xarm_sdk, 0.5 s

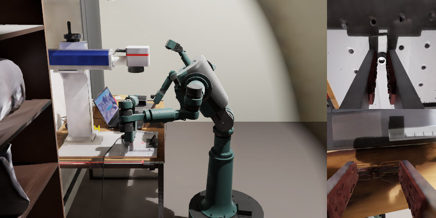R 536 -234 100, 49 0 -87, 0 -100 0, 36. L 556 275 39, 0 3 -100, 9 -100 -3, 7. Base. Head 17 64. Camera 109 1826 855, 16 -93 -34, -99 -17 0
right.set_servo_cartesian([536.0, -233.9, 100.4, -179.7, -29.6, -0.4])
right.set_gripper_position(352)
left.set_servo_cartesian([556.3, 275.0, 39.0, -178.3, -0.3, 5.0])
left.set_gripper_position(74)
base.move(0.0, 0.0, 0.0)
head.move(17.2, 64.1)

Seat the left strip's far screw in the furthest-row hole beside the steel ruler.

right.set_servo_cartesian([536.0, -233.8, 100.5, -179.7, -29.6, -0.3])
right.set_gripper_position(337)
left.set_servo_cartesian([559.4, 276.1, 53.7, -178.9, -0.3, 4.7])
left.set_gripper_position(0)
